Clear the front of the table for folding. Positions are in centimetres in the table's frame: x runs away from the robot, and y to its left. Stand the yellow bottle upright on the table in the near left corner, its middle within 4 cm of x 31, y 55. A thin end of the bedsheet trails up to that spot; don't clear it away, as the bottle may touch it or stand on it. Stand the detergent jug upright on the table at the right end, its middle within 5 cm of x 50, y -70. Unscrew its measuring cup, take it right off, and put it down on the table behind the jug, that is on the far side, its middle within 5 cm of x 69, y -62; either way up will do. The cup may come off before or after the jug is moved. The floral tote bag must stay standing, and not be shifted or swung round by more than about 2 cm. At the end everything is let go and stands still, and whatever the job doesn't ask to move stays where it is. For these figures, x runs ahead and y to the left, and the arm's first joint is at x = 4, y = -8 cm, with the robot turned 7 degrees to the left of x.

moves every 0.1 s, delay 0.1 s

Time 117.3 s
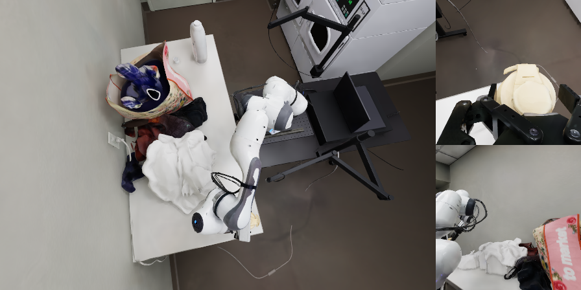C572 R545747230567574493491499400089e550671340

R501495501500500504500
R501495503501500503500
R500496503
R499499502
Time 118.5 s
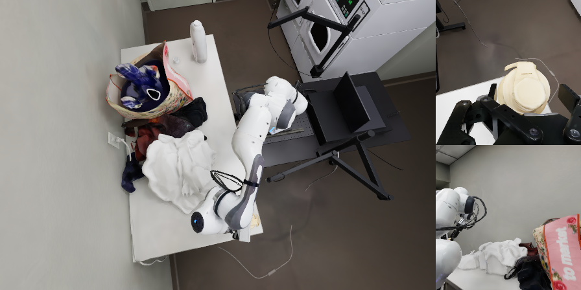C572 R541741231563577493490499400089e551669341

R470466501
R474477498
R483490496500499497500
R490498495500499497500
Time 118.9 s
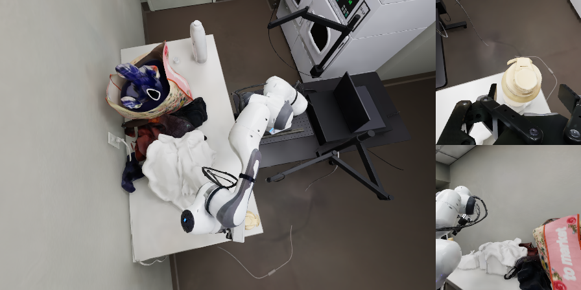C572 R533730233562578493490499401089e550670340

R494502496500499497500
R497501497500499497500
R498499497500499497500
R498498497500499497500
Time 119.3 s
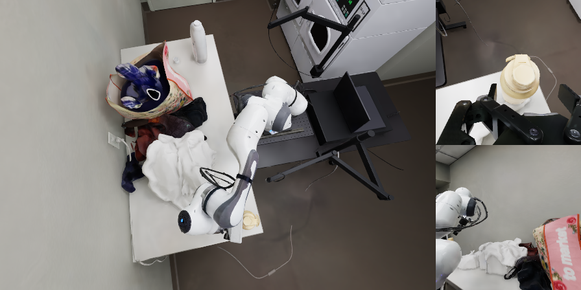C572 R532730233563578493490499401089e549672339

R497498496
R497496495
R497495496
R498494497
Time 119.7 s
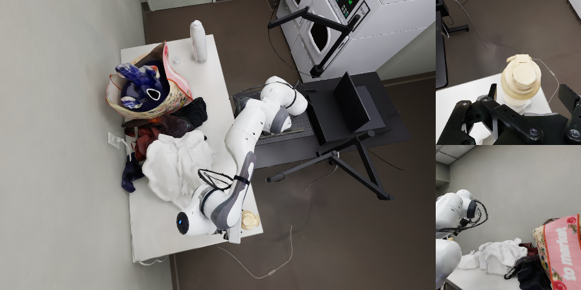C572 R532731232565576494491500400089e548675338

R498494499
R499497500
hold
hold
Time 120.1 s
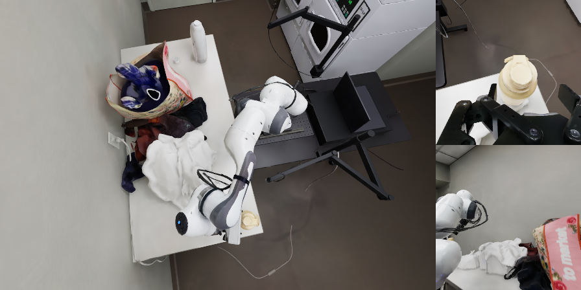C572 R531729231564576493491499400089e547676338

R501501502
R501501502
hold
hold
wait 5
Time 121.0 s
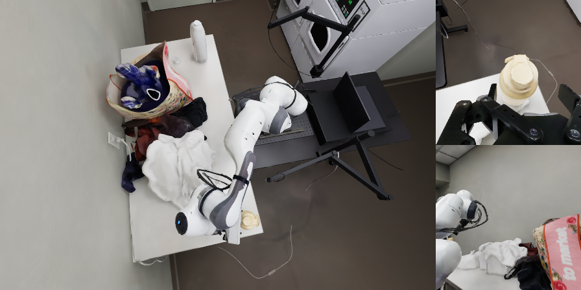C572 R531730232565576493491499400089e547676338

hold
hold
hold
hold
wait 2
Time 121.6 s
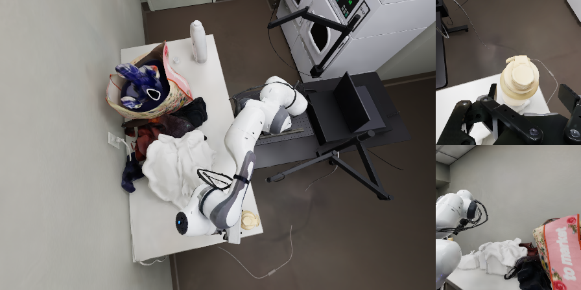C572 R532730232565576494491500400089e547675338

R499501498
R499501499
hold
hold
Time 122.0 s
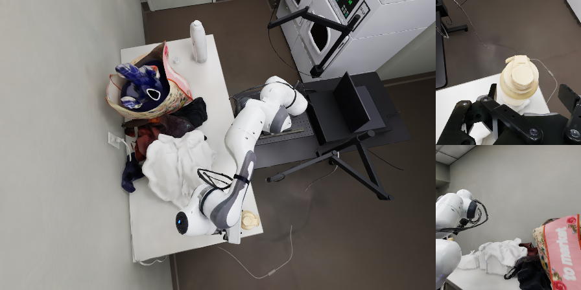C572 R531730232564576493490499400089e547675338

hold
hold
hold
hold
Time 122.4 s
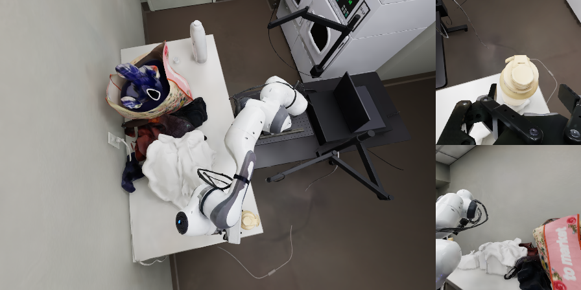C572 R531730232564576493490499400089e547675338

hold
hold
hold
hold
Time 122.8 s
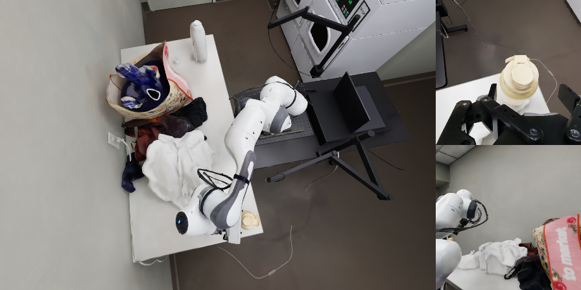C572 R531730232564576493490499400089e547675338

hold
hold
hold
hold
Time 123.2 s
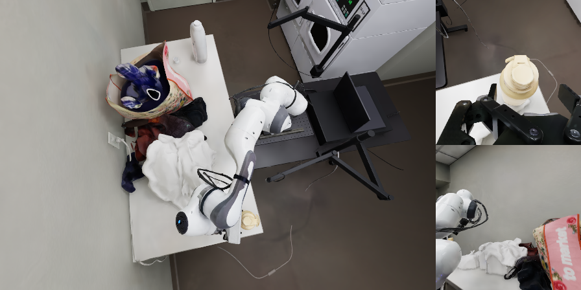C572 R531730232564576493490499400089e547675338

done
